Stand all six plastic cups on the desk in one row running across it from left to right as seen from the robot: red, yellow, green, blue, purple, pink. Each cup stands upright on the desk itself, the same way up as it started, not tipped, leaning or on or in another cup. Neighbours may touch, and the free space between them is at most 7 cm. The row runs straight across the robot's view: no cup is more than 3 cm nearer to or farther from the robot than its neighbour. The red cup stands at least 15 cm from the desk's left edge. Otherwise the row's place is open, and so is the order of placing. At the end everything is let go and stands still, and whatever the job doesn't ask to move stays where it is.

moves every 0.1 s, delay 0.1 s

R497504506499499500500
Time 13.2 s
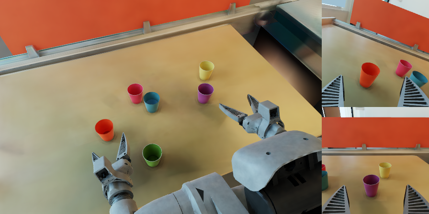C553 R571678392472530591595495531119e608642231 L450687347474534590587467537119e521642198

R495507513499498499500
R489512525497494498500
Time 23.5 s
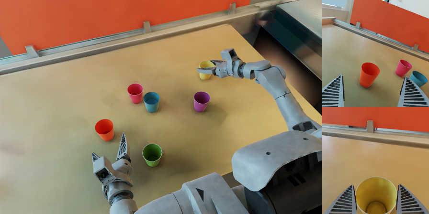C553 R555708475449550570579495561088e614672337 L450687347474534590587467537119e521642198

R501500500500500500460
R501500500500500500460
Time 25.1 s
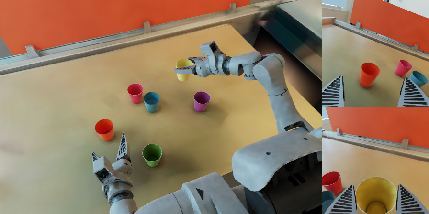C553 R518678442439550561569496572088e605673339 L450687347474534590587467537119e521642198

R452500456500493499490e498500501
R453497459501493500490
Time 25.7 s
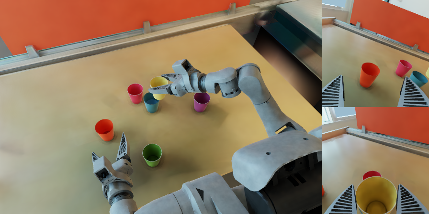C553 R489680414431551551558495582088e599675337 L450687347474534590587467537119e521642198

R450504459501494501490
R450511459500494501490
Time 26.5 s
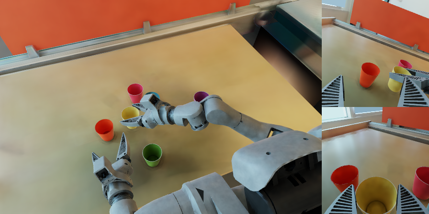C553 R460701389425550543548495588088e597677332 L450687347474534590587467537119e521642198

R500517499
R500512499
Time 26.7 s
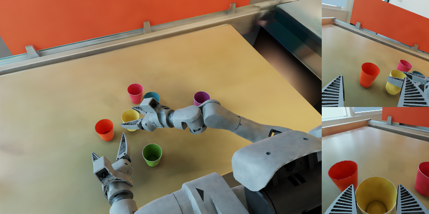C553 R460705389425550543548495588088e599678331 L450687347474534590587467537119e521642198

R500506499
R500503498
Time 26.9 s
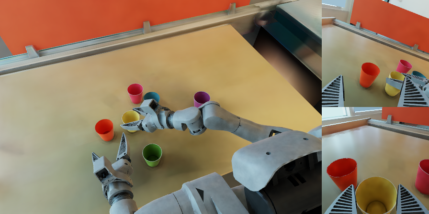C553 R460707389425550543548495588088e600678331 L450687347474534590587467537119e521642198

R499502498
R499501498
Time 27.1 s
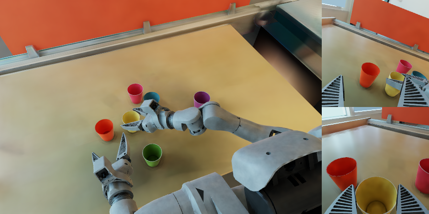C553 R460708389425551543548495588088e600678330 L450687347474534590587467537119e521642198

R499501498
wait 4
R500500500500499500533
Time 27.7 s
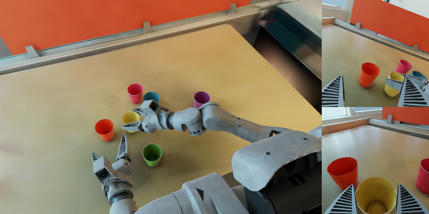C553 R460708389425550543548495588088e600678330 L450687347474534590587467537119e521642198

R500500500500499500533
R501499502500500500529
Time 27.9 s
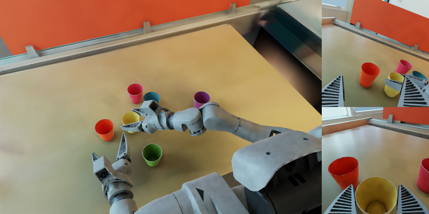C553 R460708388425551543547496588102e600678330 L450687347474534590587467537119e521642198

R500498501500500500506
R502492500
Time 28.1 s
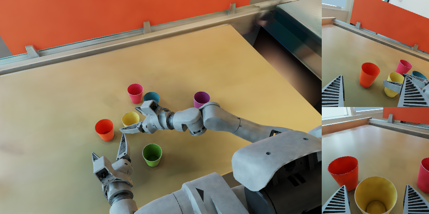C553 R460708388425551543547496588118e600678330 L450687347474534590587467537119e521642198

R504485499
R512474500
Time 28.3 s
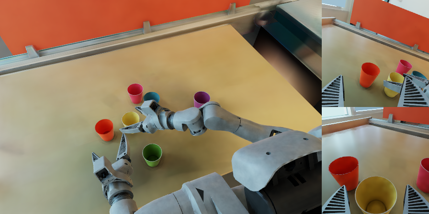C553 R460707388425551543547495588118e600678331 L450687347474534590587467537119e521642198

R518467501
R532474513
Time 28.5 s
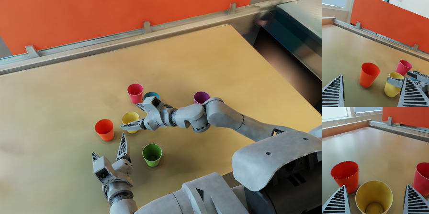C553 R463700389425550543547496588118e601677332 L450687347474534590587467537119e521642198

R543483524
R549496534500501499500
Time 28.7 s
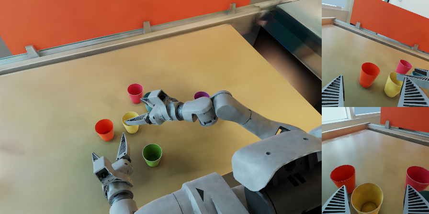C553 R469695393425550543547496588118e604676334 L450687347474534590587467537119e521642198

R548504537
R542507534
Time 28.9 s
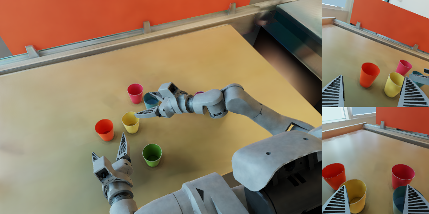C553 R479694400425550543548496588118e612673336 L450687347474534590587467537119e521642198

R538509531
R528508523
